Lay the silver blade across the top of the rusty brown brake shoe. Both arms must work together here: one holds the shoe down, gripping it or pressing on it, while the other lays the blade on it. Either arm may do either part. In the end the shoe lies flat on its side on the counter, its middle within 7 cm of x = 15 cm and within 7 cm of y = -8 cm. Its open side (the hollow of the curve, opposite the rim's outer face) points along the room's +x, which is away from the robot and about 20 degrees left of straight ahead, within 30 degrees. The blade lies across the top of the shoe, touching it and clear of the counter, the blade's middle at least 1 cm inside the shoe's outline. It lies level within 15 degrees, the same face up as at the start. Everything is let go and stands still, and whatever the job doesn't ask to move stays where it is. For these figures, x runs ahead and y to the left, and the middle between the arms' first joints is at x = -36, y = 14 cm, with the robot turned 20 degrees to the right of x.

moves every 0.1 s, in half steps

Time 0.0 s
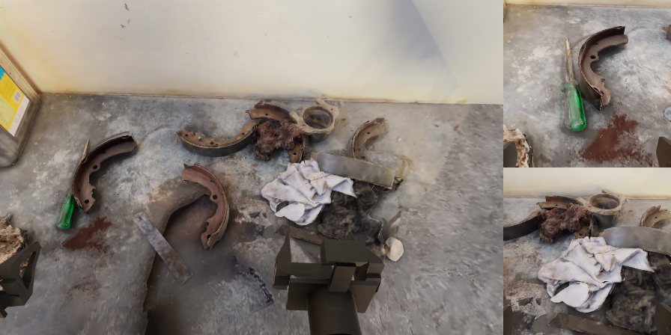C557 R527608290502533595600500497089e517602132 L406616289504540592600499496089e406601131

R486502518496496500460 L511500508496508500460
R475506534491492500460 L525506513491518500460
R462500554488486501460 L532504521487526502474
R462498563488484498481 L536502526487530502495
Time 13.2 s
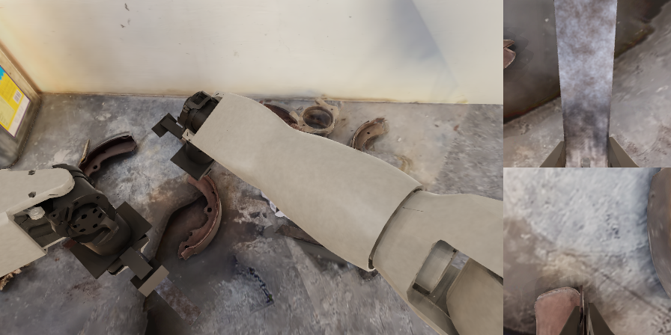C557 R471642340476596516555499584006e556563254 L450633289499600500438500422027e353567241

R512498490498516499495 L499484502501486498490e494486508
R514492499500516500495 L498490499500486500490e493484510
R515494497500516500495 L497488505502486501490
R517496493500520500495 L499488506503486499490
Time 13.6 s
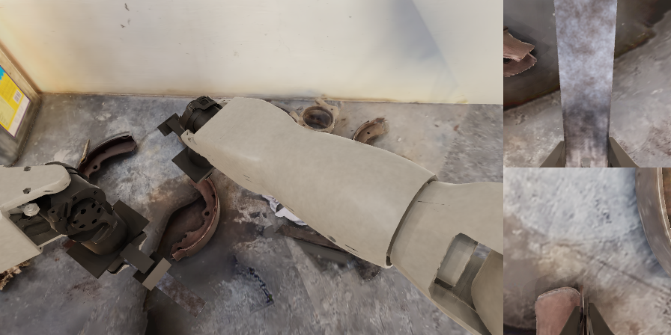C557 R473642339478595520565500576006e559559255 L449632289499600500446499416027e353565242

R516500491498520499495e518484500 L500488504501486498490
R516498491498522499495e516490500 L498492504500486500490
R518498492498522499495 L497496505500486500490
R520496492500524500495 L498498504498488499490
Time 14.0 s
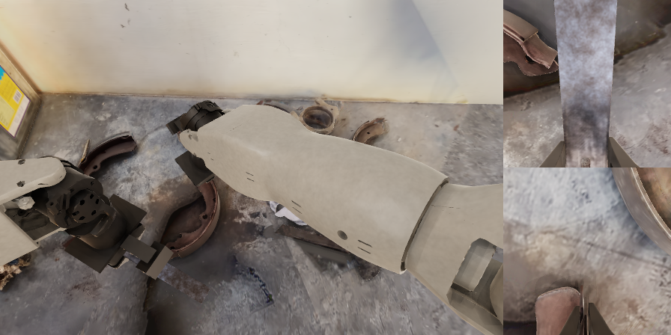C557 R477642338482596523576499565006e562559254 L449630291499600501454501411027e353565242

R516498491499526502495 L498498504498486499490
R514500487499526502495e515498492 L498500504500486500490
R513500489499524502495e514488499 L495504504500486500490
R516498491497524501495 L495504509500486500490
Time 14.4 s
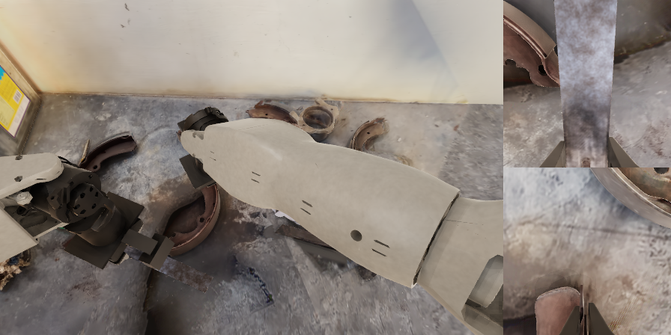C557 R480642336486596525587499550006e564560252 L448630292499600501462500407027e353566242

R517496493500528500495 L494504511500486500490
R518498492501532503495 L495504509498486499490
R516498488501532503495e516486500 L495504509498486499490
R516498491501532503495e516476508 L493508512500486500490
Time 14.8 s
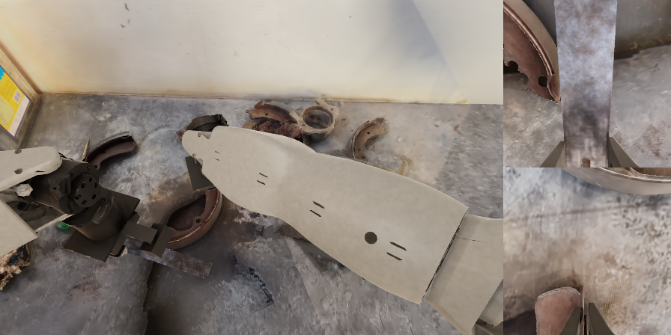C557 R483642334492596528596500529006e566562249 L447630294499600500472500404027e353566241

R521496491500528500495 L493510517500486500490
R523496494500530500495 L495510518500486500490
R522498493500532500495 L495508518501486498490
R516496495502528501495e508490502 L496508516499486497490
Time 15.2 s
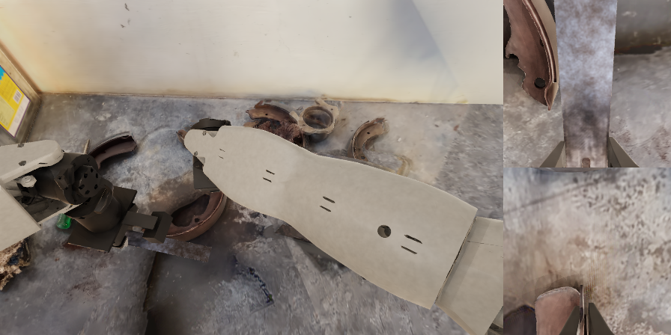C557 R487642332498596529600500507006e568561249 L445632298499600501481501402027e353567241

R514496496502522501495e510482507 L496508512498488499490
R511498497500510500495 L499506506500494500490
R509496500500512500495 L501504507500496500490
R513496498500516500495 L500504509500494500490e509516491
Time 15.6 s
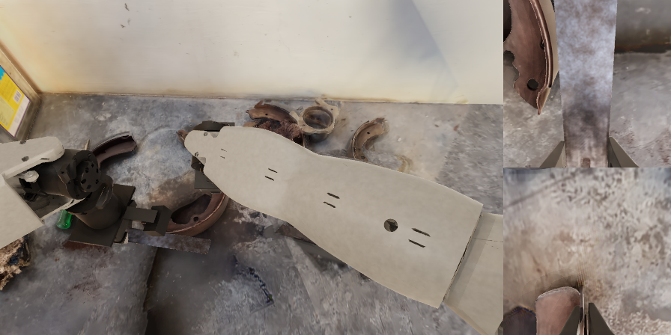C557 R489642331501596529600500497006e569559249 L444633300499600501486500401027e354568240

R512498499500516500495 L498504512500494500490e510518490
R513504498500512500495 L499510506498494499490
R508500502501506498495 L501510498
R505498503 L502506496
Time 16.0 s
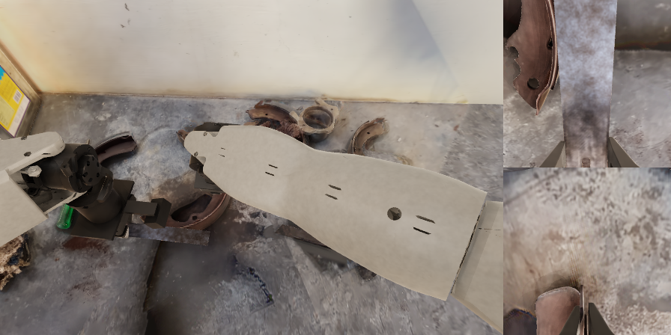C557 R490642330502596529600500490006e569556251 L443634302499600501489501401027e355570239

hold
R503498504
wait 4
L500504518
L499506531500498500490
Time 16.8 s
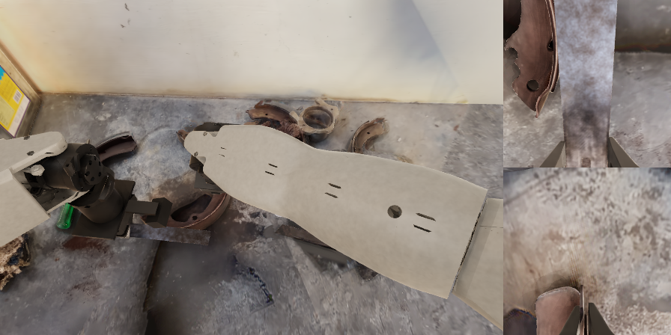C557 R490642330502596529600500490006e569556252 L443635303499600500490499400027e356571240

L500506534
L503510524501498498490
L503512520
L501512514
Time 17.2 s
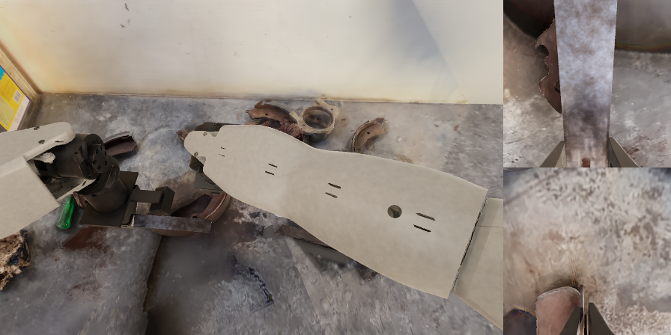C557 R490642330502596529600500490006e569555252 L443636308500600500492500400027e359572241

L502512510500500500490
L502512508e515518492
L502510505500500500490e514518491
L504514497
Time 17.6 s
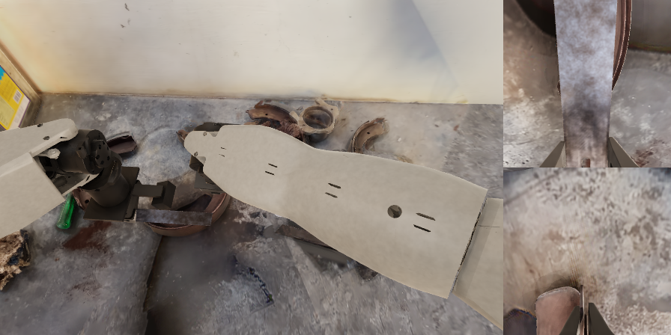C557 R490642330502596529600500490006e569555252 L443638311500600501494501400027e361574240

L502516492
L501510498
L501504498
hold
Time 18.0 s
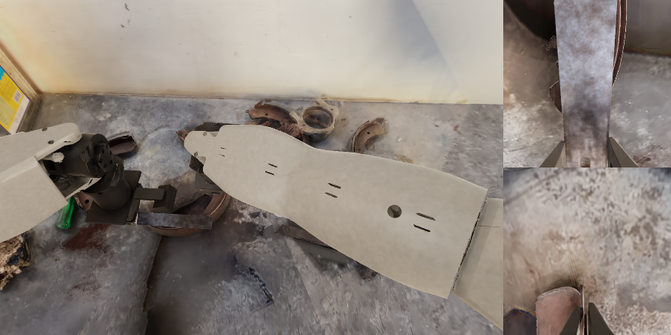C557 R490642330503596529600500490006e569555252 L443639310500600500494500400027e361575240

hold
hold
L500500500500500500540
L500500500500500500540
L500500500502500501538
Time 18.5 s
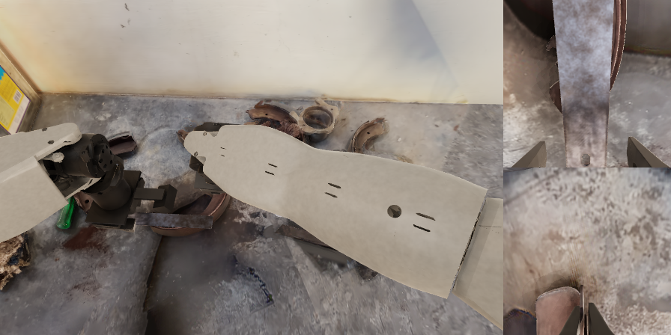C557 R490642330503596529600500490006e569555252 L443639310500600500494500400059e361575240

L500500500502500501518
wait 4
L499498502
L500496500
L500480500
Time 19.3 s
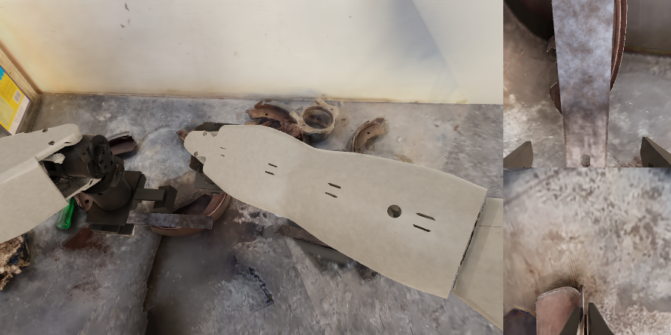C557 R490642330503596529600500490006e569555252 L444639310500600500493500400069e361574240

L500466500
L488440501
L471416507
L450406514
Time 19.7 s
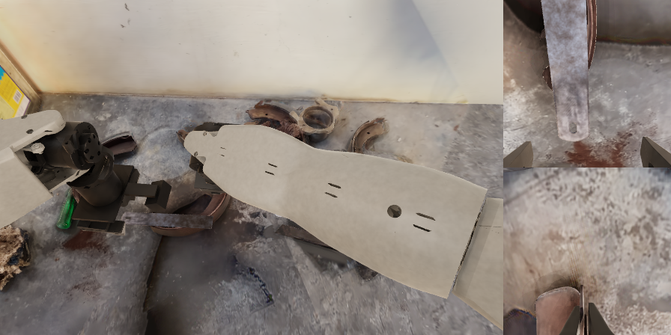C557 R490642330503596529600500490006e569555252 L442629308500600499492499400069e357570241

L437408516
L456446510
L480482503
hold
